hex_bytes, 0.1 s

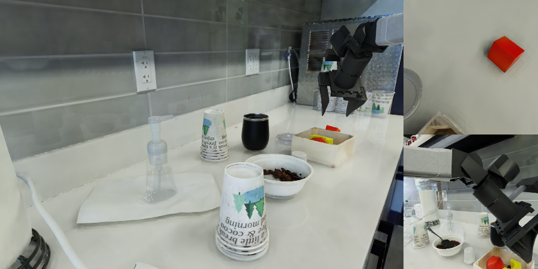R 402 188 761, 8 75 66, 99 4 -16, 67. Camera 315, -1 31 95, 100 3 0

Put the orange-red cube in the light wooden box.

85B9028898BD85D745179
